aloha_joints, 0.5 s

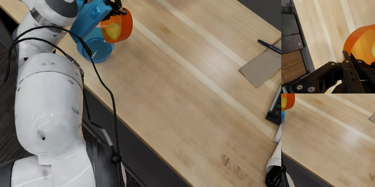R joints 46 41 2 -69 -52 113 9, 653 462 172, 61 -38 -69, -59 37 -72, 4. Camera 204 39 1002, 31 25 -92, 62 -78 0
[0.798, 0.722, 0.032, -1.202, -0.901, 1.964, 0.152, 0.04]

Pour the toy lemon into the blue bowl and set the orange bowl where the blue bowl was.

[1.034, 0.732, -0.122, -1.362, -1.286, 1.898, 0.470, 0.00]
